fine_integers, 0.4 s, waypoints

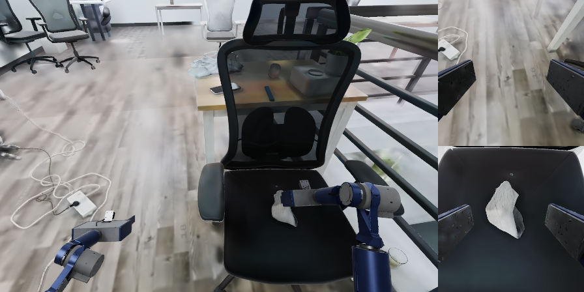R 562 -272 602, 57 2 -82, 5 -100 1, 86. L 570 386 463, 73 1 -68, 2 -100 1, 86. Base. Camera 112 -2 1210, 78 0 -63, 0 -100 0
56184,-27235,60177,-29880,-723,-9381,8562,57015,38614,46297,-28818,-357,-12469,8600,0,0,0

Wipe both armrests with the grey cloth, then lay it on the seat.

55408,-27252,62574,-29845,-746,-9488,8600,57000,38627,46292,-28818,-366,-12465,8600,0,-1,-1
